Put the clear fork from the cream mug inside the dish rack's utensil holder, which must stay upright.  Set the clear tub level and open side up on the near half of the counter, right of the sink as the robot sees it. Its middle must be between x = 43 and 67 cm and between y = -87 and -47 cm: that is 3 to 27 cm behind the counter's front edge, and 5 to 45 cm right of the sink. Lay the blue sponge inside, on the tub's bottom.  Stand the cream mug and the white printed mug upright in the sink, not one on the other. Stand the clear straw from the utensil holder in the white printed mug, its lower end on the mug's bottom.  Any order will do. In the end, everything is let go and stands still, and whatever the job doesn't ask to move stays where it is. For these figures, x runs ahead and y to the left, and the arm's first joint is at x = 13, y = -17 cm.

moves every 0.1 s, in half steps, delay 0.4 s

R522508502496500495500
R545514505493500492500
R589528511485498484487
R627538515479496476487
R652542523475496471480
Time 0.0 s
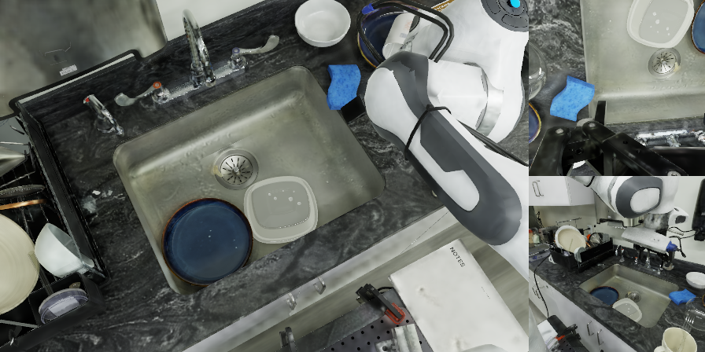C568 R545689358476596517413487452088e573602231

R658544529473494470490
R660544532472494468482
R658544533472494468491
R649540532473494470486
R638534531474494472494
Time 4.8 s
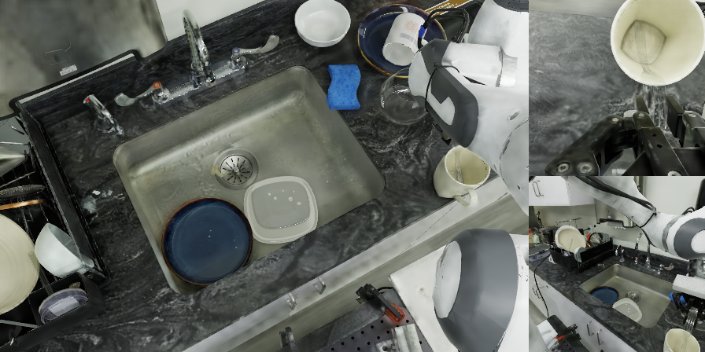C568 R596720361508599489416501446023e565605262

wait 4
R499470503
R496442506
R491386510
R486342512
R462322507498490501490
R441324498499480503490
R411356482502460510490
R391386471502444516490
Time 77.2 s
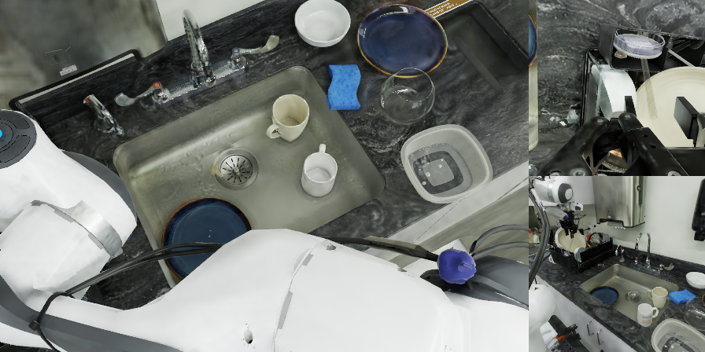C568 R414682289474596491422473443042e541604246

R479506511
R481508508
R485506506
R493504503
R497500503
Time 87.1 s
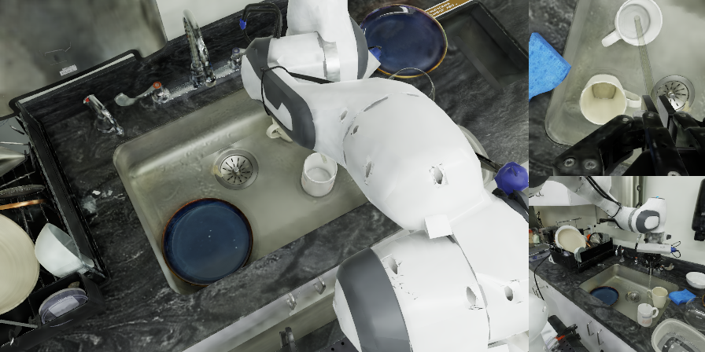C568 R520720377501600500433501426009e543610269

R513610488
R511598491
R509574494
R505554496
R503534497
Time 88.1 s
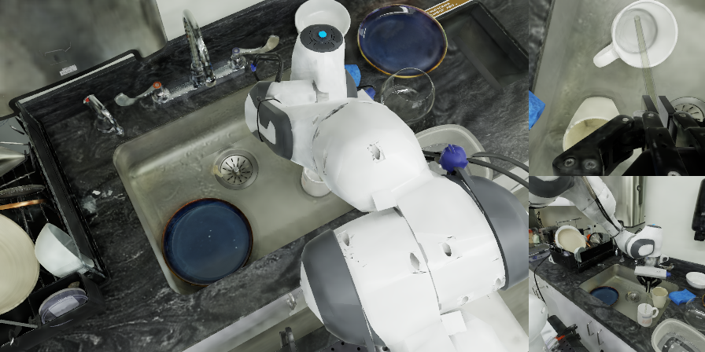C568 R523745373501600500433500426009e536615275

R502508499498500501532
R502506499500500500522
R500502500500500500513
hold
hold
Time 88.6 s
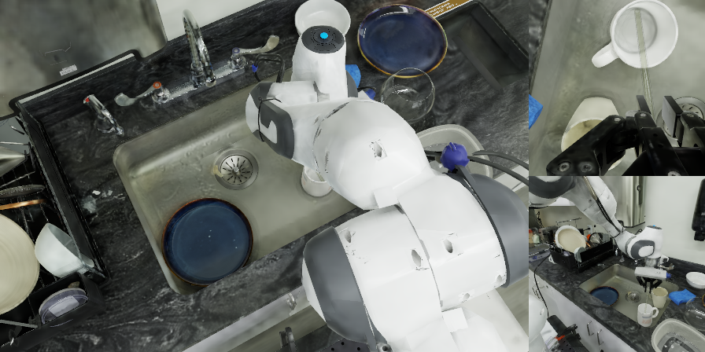C568 R523746373499600500433499426030e536615276

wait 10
R501472502
R504444505
R518422523500518500510
R533406538497536499510
R551422553497560497523
R563446565494574496515
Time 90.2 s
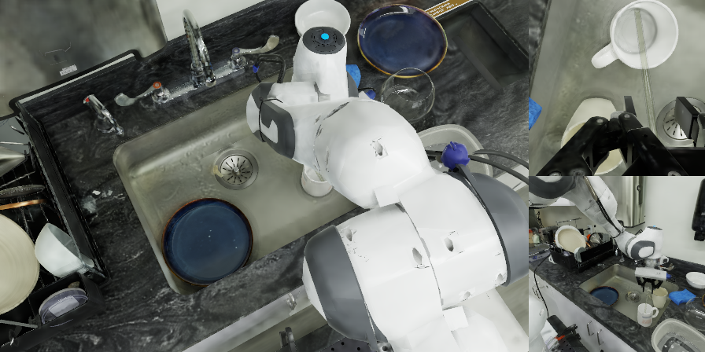C568 R523746373499600500433499426043e537615276

R572472583493584494528
R577488598491590495517
R573498611491592495515
R568500615491592495508
R558496610493586494500
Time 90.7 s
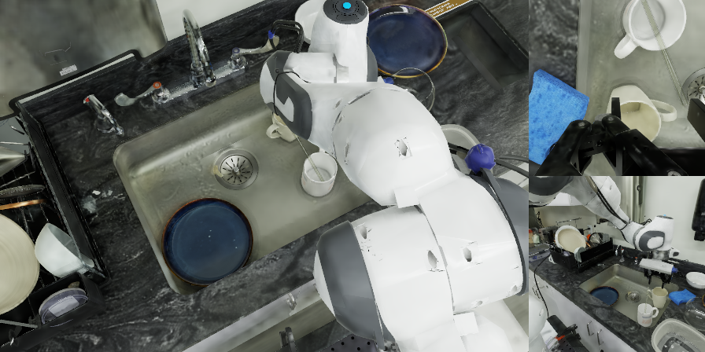C568 R531734384497600503412499452068e539616278

R551492605493578494500
R536492583493560494500
R526492563491546495500
R513494538492528497500
R504494520492516497500
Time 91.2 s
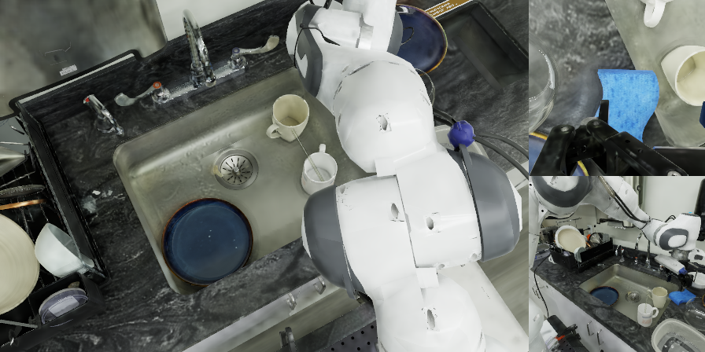C568 R544733403498600503400498506083e537624288

R499492509494510496500
R498490501495508498500
R497490499493506499500
R498490496493504499500
R499492498495504498500
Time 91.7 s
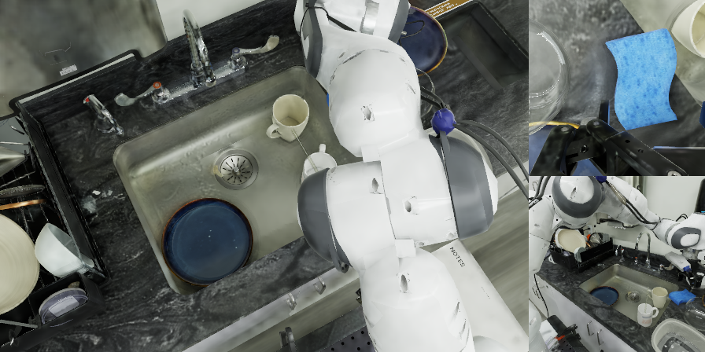C568 R548733410499600502403499522083e536631295

hold
hold
hold
hold
hold
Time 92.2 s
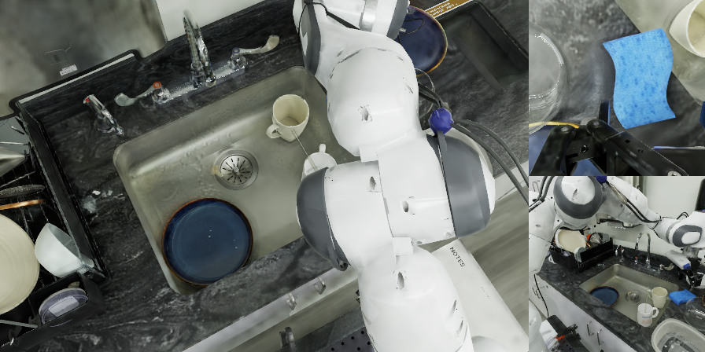C568 R547732411500600500403500525083e536631296

hold
hold
hold
R499512498
R500526496
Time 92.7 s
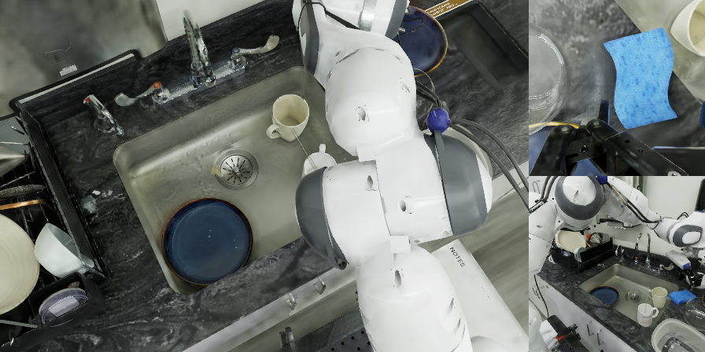C568 R547732411500600500403500526083e536632296

R500548496
R500568496
R499580498
R496586500505498502500
R496580502506496504500
R496570502506496504500
R497552503505496507500
R498536505506496509500
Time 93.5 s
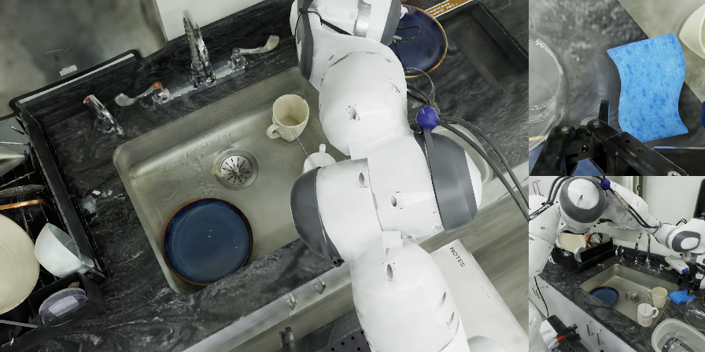C568 R548742409503600497403504526083e534636298

R499522507507498508500
R499512507507498508500
R496508506507498508500
R495508504507496508500
R495508504507496508500
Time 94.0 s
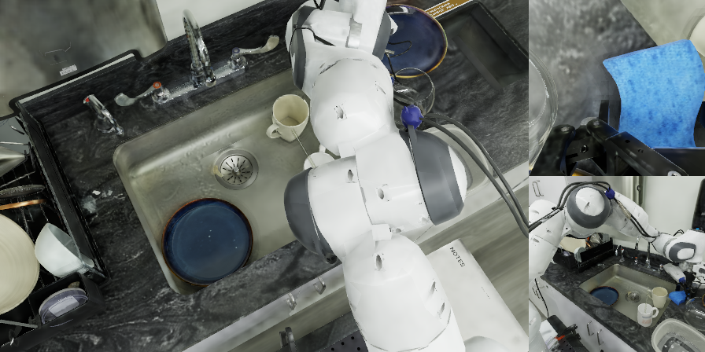C568 R548751409504600496403505525083e533639300

R495508504505496507500
R496506502505498507460
R497502499502500506460
R497496497502500504460
R498494494501500502460
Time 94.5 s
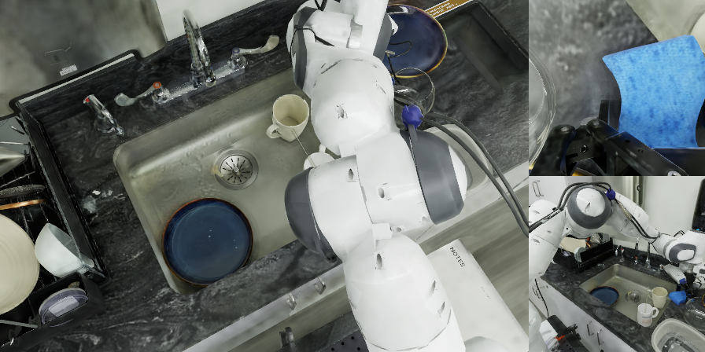C568 R548751410503600498403503525083e533639301

R498498494500500500460
R498498496500500500460
R498498496500500500460
hold
hold
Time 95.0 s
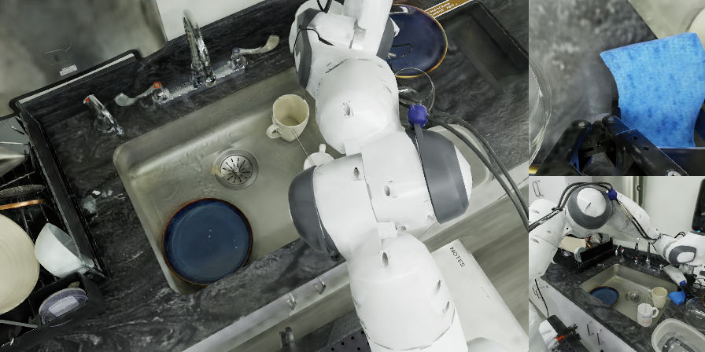C568 R548752410501600500403501524065e534639301

hold
hold
hold
hold
hold
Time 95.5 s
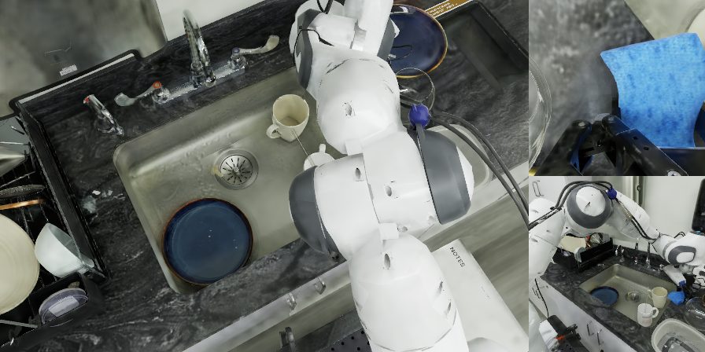C568 R548752409500600500403500524065e534638300

hold
R501486502
R501472502
R498426501
R495388498
R506356472497510497490
R518340448493522499490
R544360407493542499490
R565386372493558499490
R582416346492570501490
R586434334493576503490
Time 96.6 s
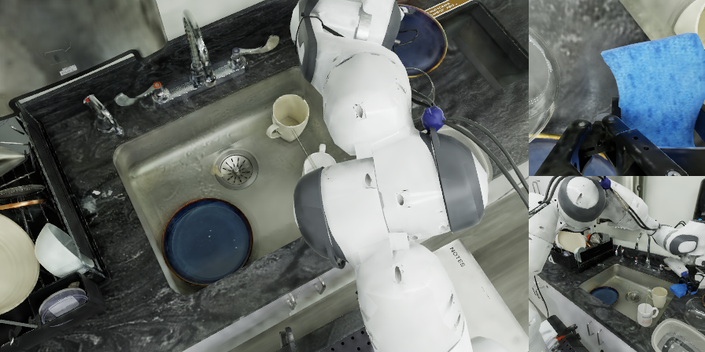C568 R547734410500600503403499526065e537630294

R595452334495578504490
R600464341497580503490
R607488355500580504490
R612506366502578506490
R618524381505578507490
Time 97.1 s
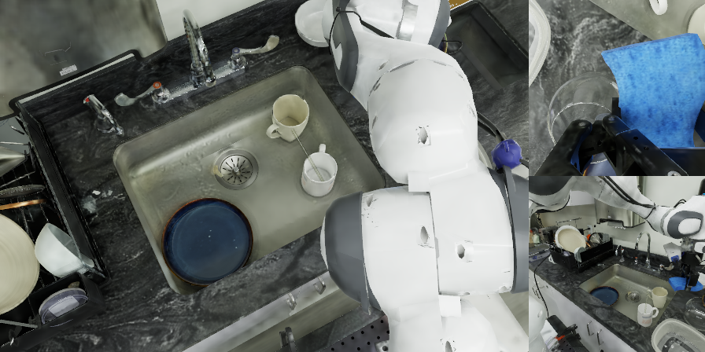C568 R564716389503600500421502561064e545614276

R622534392505578507490
R602552416505566507490
R589566438506556504490
R560562467504538500490
R540552488501524497490
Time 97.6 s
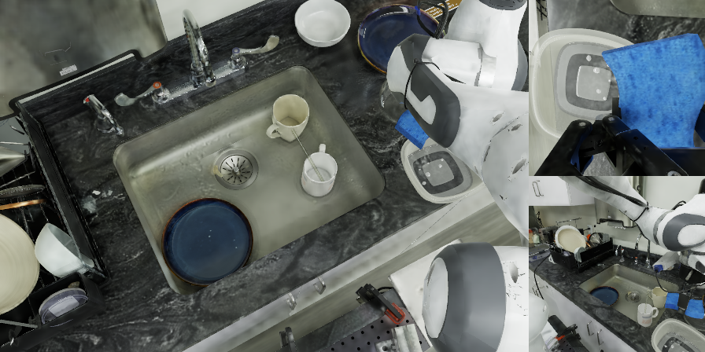C568 R587719364502600497458503591064e563604259

R526530505500516496490
R529512514499510492490
R531502518501508491490
R529494518501506493490
R526492517500506496490
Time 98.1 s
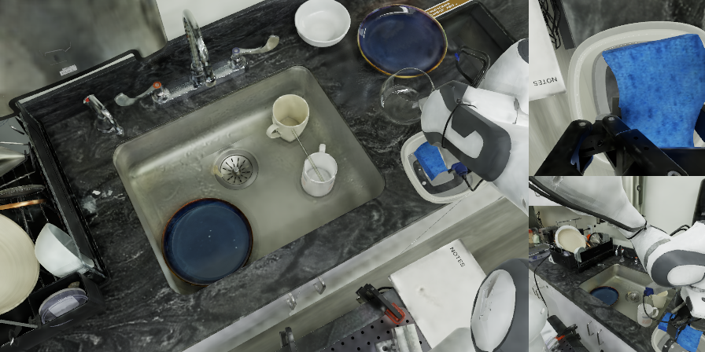C568 R594730354496600499477500597064e570603255

R525492518500506496490
R526492515500506494490
R523492514500504494490
R515494509
R506496504
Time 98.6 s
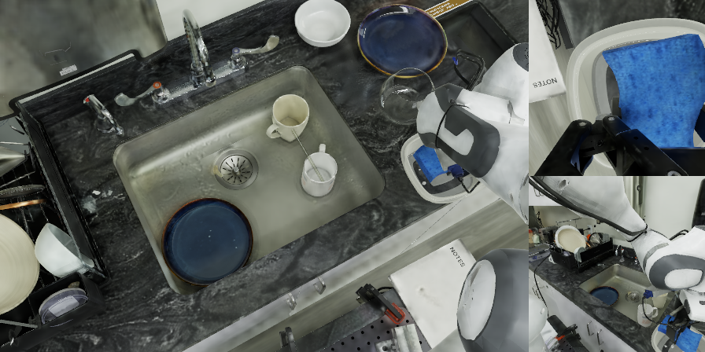C568 R595732355498600499479500598064e568604257

hold
R497498497
R494498496
R494498496
R494498496
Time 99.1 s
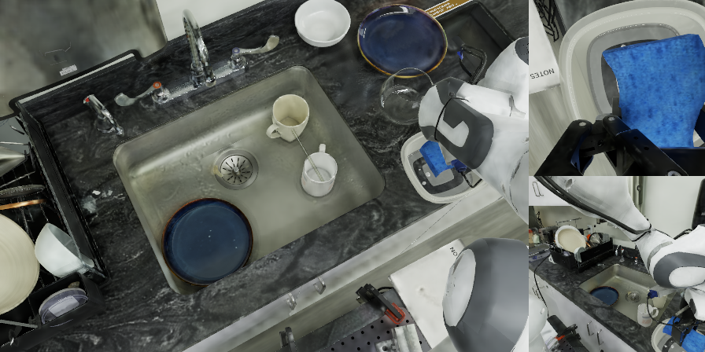C568 R599731357501600500481501598064e566604259

R494498496
R494498496
R496498495
R496498495
R497498497
R497498499
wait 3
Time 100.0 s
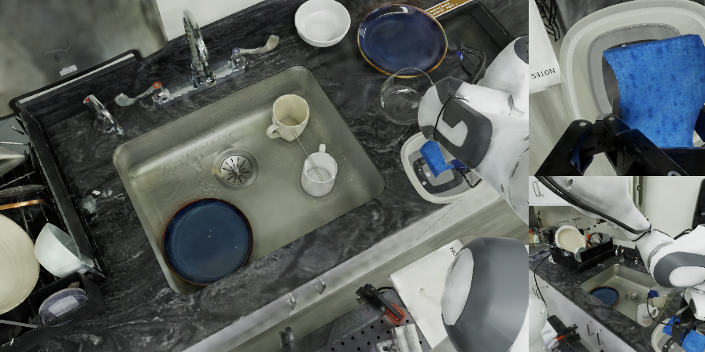C568 R598731357501600499481501598064e565604259

hold
hold
hold
hold
R501520497500498500490
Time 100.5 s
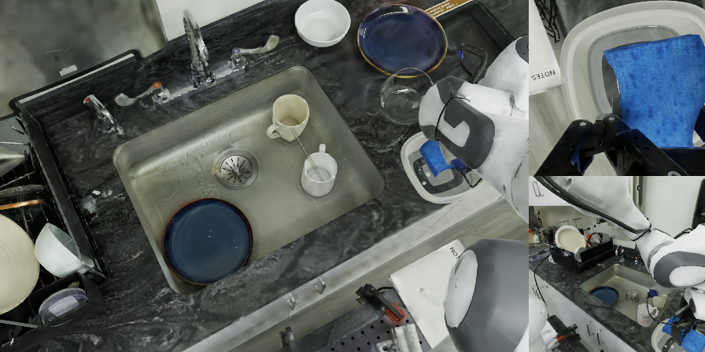C568 R598730357500600499481501598064e566604259

R501540497502496499490
R503572497503492497490
R513598499503490492490
R520608501504490488490
R528610500502490484490
R532592498502492484490
R532572498501492487490
R528548500502494488490
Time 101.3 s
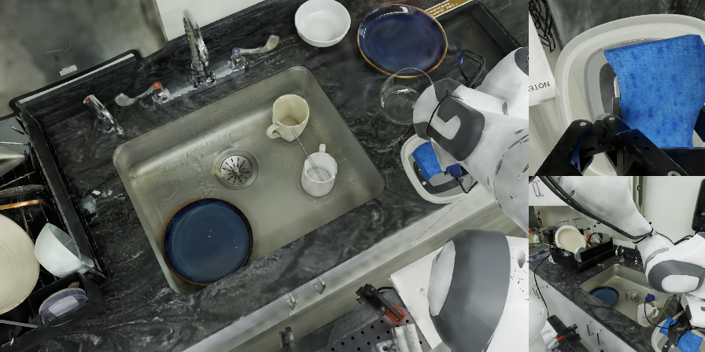C568 R595736356496600501480498598063e562605263

R526530500503496492490
R522520502504496494490
R520518503504496494490
R518516501502496495518
R516518502502496495518
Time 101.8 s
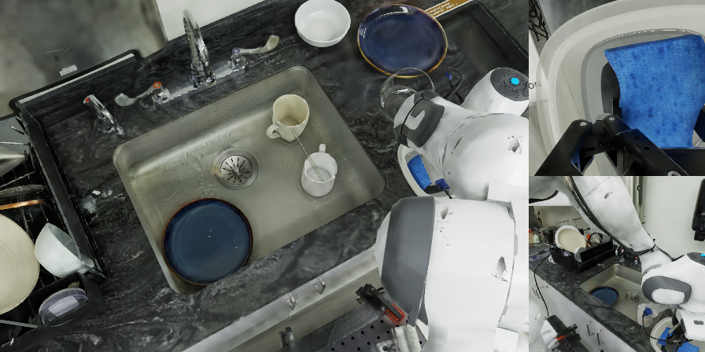C568 R596748356501600500477500597063e553610273

R514516498502498495518
R512514497501498497511
R506510498
R502504499
hold
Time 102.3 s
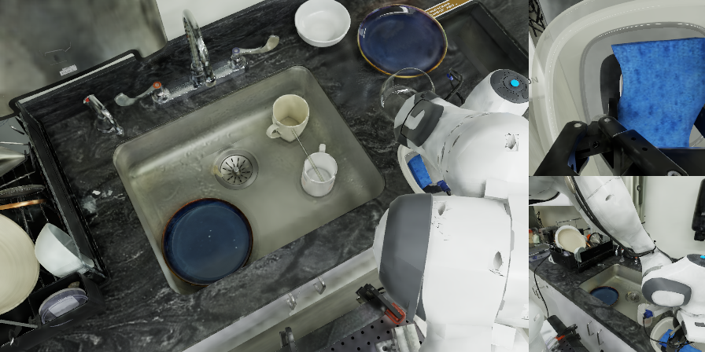C568 R598749356502600502475499597079e553610274

hold
R498496501
R498496501
R498496501
R498496501
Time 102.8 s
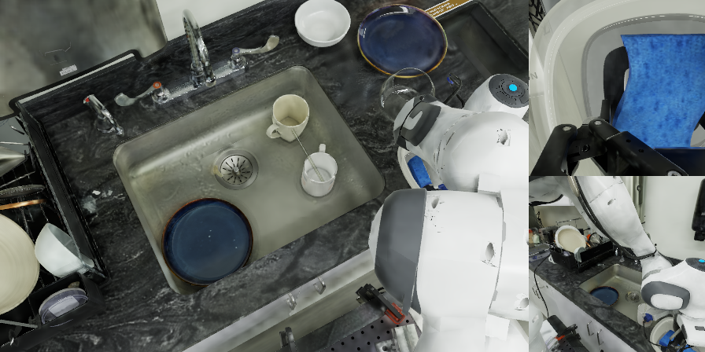C568 R599751356503600502475499597081e553611275

R498496501
R498496501
R498496501
R498496501
R498496501
R498496501
hold
R497480499
R497462499
R496428500
R487402501
R472378516
R460364529498504505500
R455370542498504505506
R457380548497504503507
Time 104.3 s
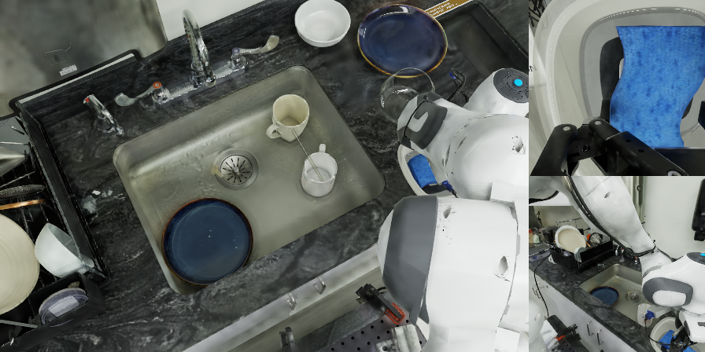C568 R600743358505600503473498596081e556608270

R467410537494504502506
R480438525493504499500
R491466510491504495500
R496486502493504492500
R498494496493502492500
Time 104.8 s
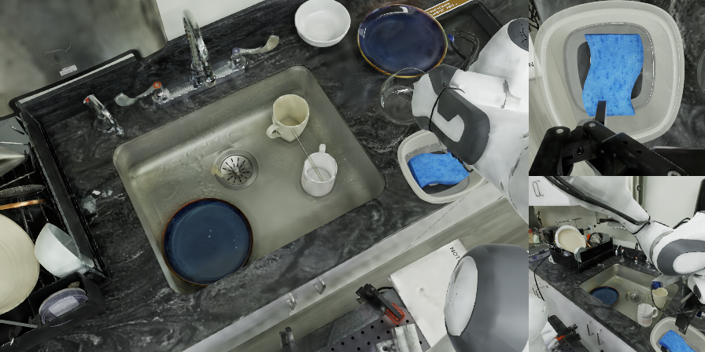C568 R594723365501600505474495596088e566604258

R500498494493502492500
R500498494493502494500
R500498494493502494500
R498498496493502494500
R500498500496502495500
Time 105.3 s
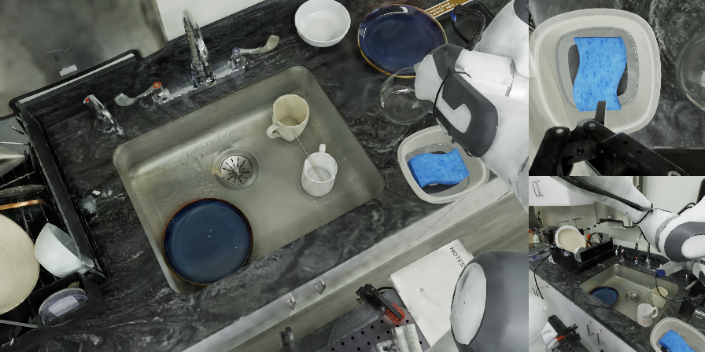C568 R592717368500600505474495596088e567604257

hold
R504502500
R506502500
R504502500
R504502500
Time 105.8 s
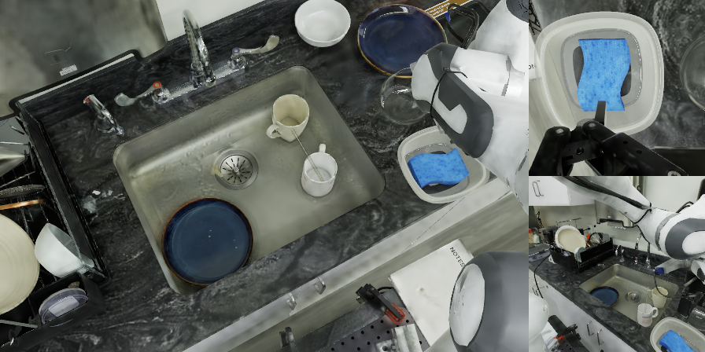C568 R591716368502600503475498597088e567604257

hold
hold
hold
hold
hold
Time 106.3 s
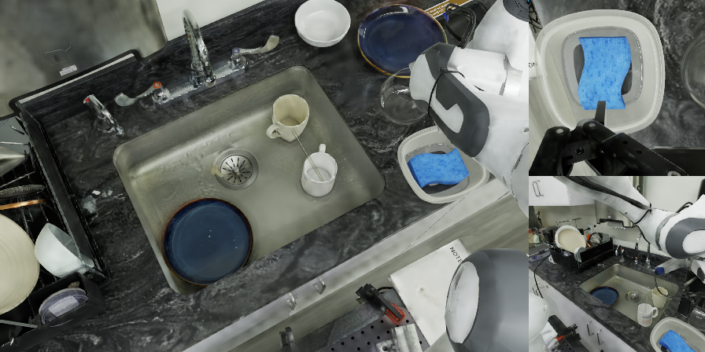C568 R592717368504600502475499597088e566604258

hold
hold
hold
hold
hold
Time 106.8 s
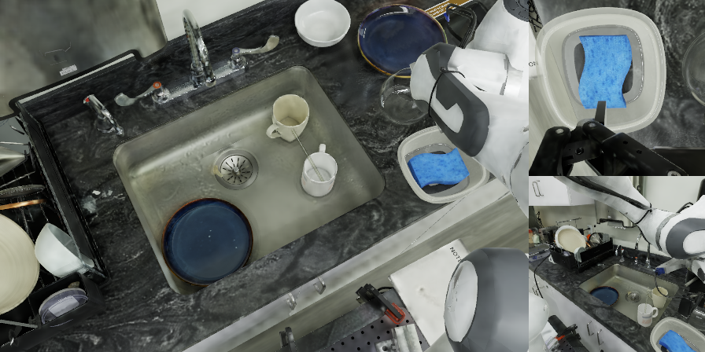C568 R592717368504600502475499597088e566604258

hold
hold
hold
hold
hold
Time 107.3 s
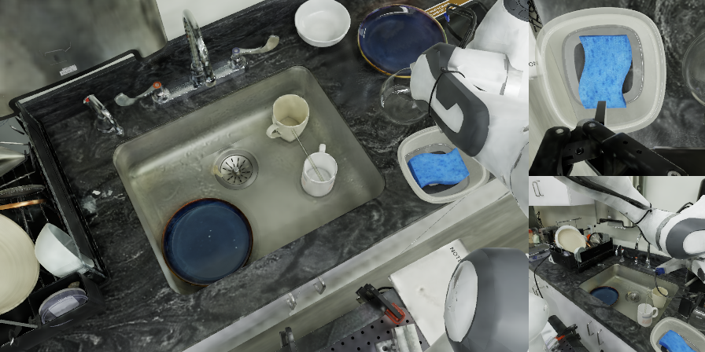C568 R592717368504600502475499597088e566604258

hold
hold
hold
hold
hold
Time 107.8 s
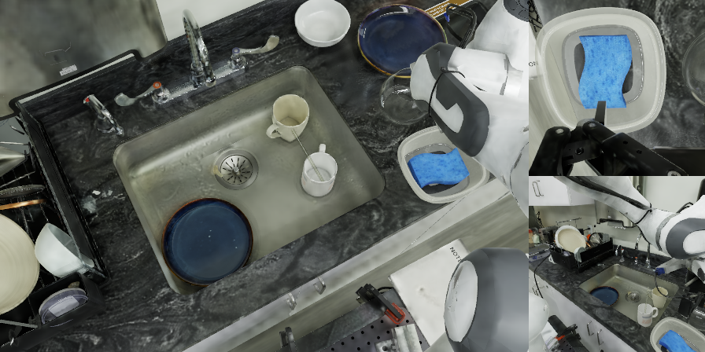C568 R592717368504600502475499597088e566604258

done
